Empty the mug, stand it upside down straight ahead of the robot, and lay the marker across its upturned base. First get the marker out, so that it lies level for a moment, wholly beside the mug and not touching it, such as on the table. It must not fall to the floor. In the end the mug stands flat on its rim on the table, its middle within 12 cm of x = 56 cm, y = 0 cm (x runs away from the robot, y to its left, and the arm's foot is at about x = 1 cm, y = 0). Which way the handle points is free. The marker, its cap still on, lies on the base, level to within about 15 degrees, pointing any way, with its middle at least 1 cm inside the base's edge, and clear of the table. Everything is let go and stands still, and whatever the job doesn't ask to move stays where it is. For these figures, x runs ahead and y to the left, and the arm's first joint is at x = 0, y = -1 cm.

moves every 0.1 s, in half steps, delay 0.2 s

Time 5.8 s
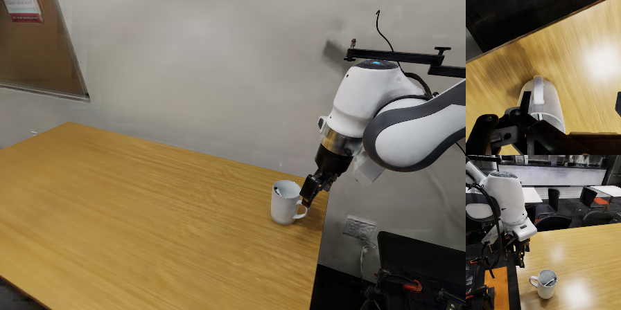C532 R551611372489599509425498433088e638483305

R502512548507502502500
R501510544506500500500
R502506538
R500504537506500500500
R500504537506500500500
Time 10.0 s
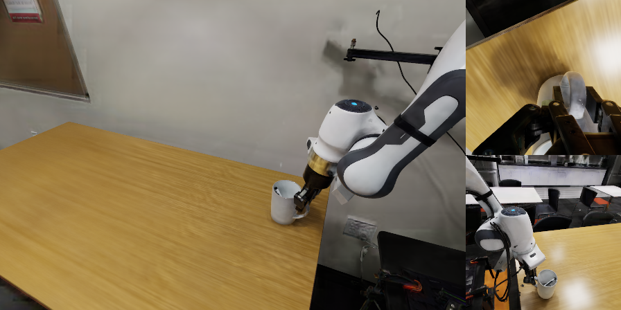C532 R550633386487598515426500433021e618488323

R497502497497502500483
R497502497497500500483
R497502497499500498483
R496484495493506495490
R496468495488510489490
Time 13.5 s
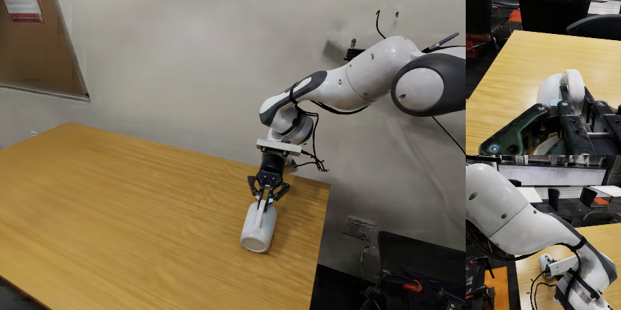C532 R518626378469531410405495531017e596531365

R502504499486506493490
R503502497491504492490
R503500497492502491490
R502498496495500491490
R502498496495500491490
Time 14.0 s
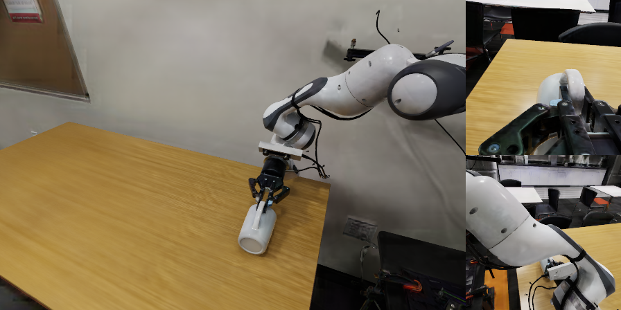C532 R518626378465525410406495535017e597534366

R502498496495500491490
R502498496495500491490
R505498496495500491490
R506498498496500493490
R506498498
R507498499
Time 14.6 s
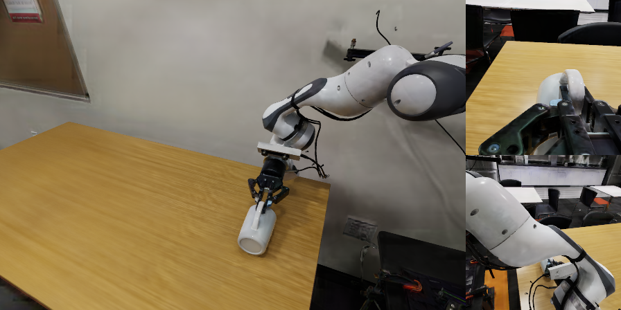C532 R517626377465524410407498536017e597534367

R507498499
R507498499
R506498500
R504498499
hold
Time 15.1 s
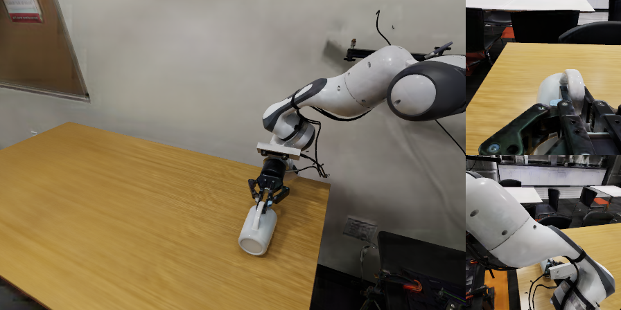C532 R518626377465524409407500536017e597534367

hold
hold
R500498500506498498517
R500500497510498496517
R498500494526500490517
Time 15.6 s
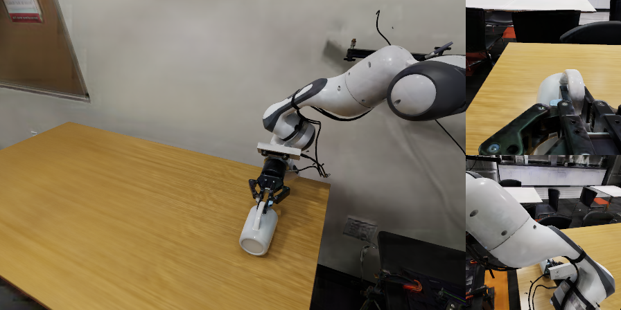C532 R518626377466524409406500535017e597533366

R495500491541500486509
R494502487552502481500
R496498480557502480500
R502498477558502478500
R507500478558502478500
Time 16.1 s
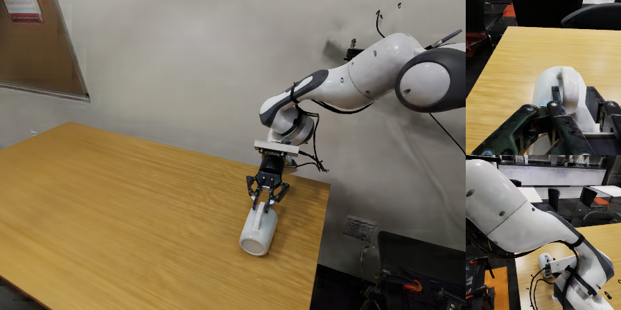C532 R516626377470543415406500534034e597525361

R513504481558504478500
R515506484559504480500
R517504486559504480500
R517502486558504481500
R517502486558504481500
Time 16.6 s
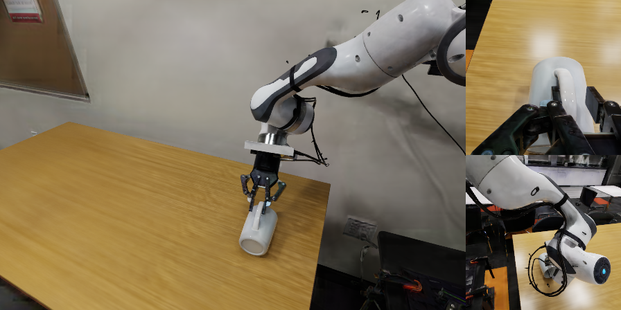C532 R514627375478572434406501533034e596510346

R517500486556504483500
R516500488556502483500
R515500490556502483500
R513500491556502485500
R512500492556502485500
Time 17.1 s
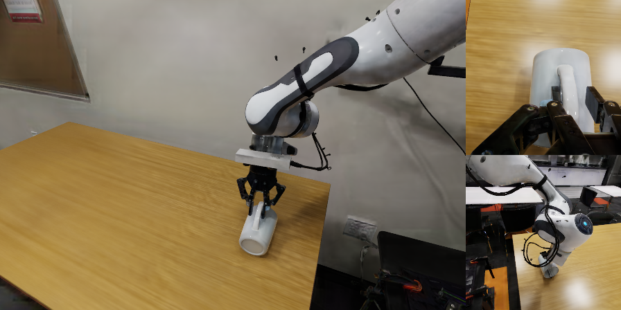C532 R514628373489592462406502533034e597500332

R512500492555502487500
R511498491555502487500
R508498491553500488500
R506498489553500488500
R505498490552500489500
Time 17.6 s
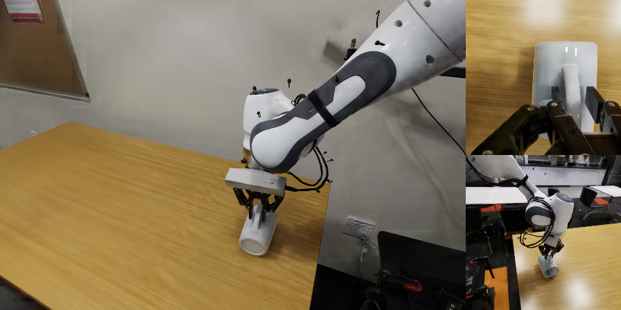C532 R515629372502600495406503534034e597496322

R502498490552500489500
R499498490550498488500
R498500489549498489500
R498504489549498486500
R499508490548498485500
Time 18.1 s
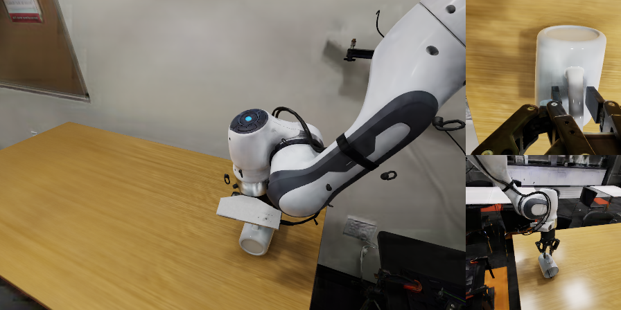C532 R515629370512595529406501535034e595496314

R498508494535498488500
R493506498520498493500
R492500507509498498500
R494498511
R495496510
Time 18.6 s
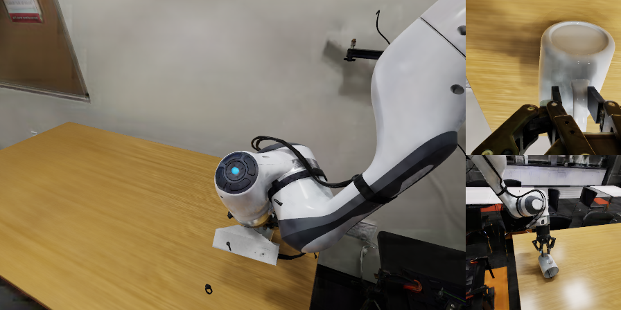C532 R516630368518586547406501535034e591497308

R494498505
R494500500
R495502497
R495502497
R496502498
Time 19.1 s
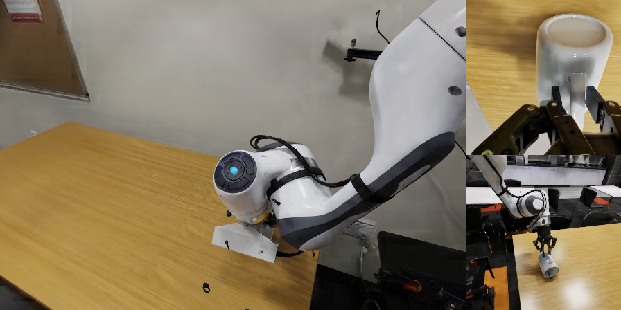C532 R515629369518585549406500535034e591498307

hold
hold
hold
hold
hold
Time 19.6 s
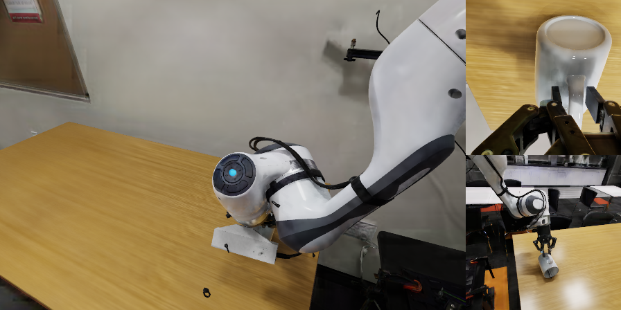C532 R515629369518585549406501534034e590498307

hold
hold
hold
R500504497500502500466
R500504497500504500466
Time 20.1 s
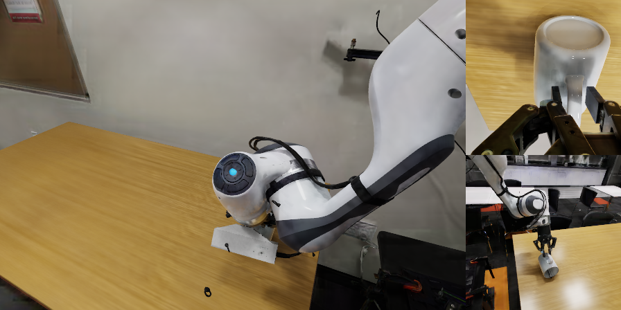C532 R515629369518585549406500534034e590498307

R500504497500504500470
R500502497500504500479
R500502497498504501483
R500502497500504500483
R500502497500504500483
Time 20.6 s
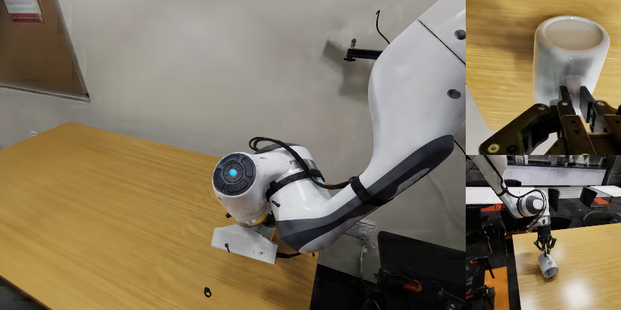C532 R515629369518585549406500534017e590498307

R500502497
R501494504490502504490
R505486512482502507490
R510472523468500512490
R515458535459496517490
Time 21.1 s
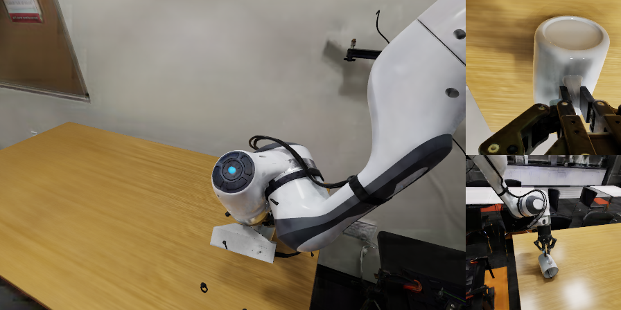C532 R515629370518587546407500537017e591498308

R519454540455496518490
R523454541455494521490
R523458536459494520490
R521462530462492520490
R517466525463492519490
